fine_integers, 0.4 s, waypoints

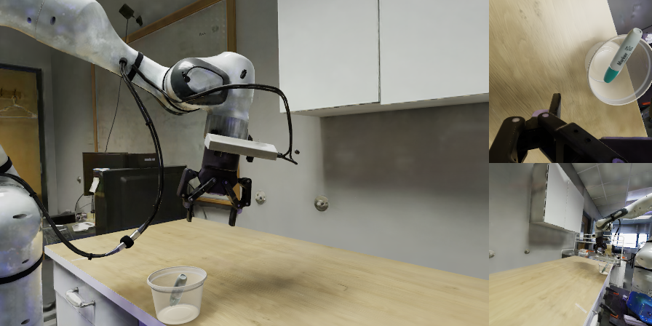R 318 -184 176, -17 8 -98, -89 42 19, 88. Camera -121 -703 327, 72 69 -4, 69 -72 -2
31814,-18402,17587,16259,-25578,-2481,8780

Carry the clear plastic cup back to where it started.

31511,-18528,17634,16123,-25638,-2411,8780
